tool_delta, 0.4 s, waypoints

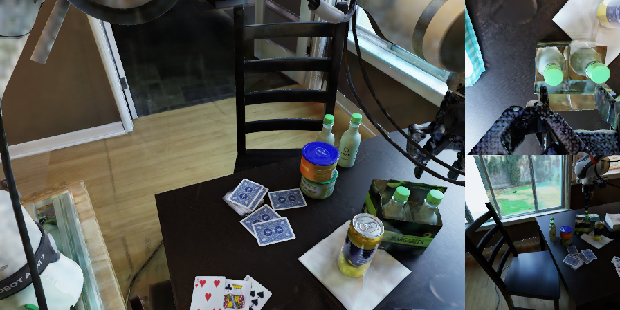R 355 416 409, -1 100 -3, -97 -1 23, 53. Camera 623, -3 66 76, 100 4 0

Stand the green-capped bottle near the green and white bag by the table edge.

R509485521500497494501
